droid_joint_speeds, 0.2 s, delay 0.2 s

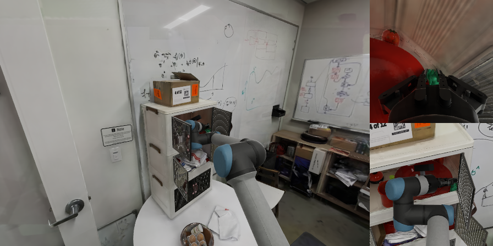R joints -188 -39 52 -161 -137 -7, 893 -176 600, 46 -81 -36, -64 -59 50, 24. Camera -17 497 1009, 84 -45 -31, -47 -88 -1

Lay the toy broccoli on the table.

[-0.01, -0.16, 0.36, -0.55, 0.29, -0.47, 1.00]
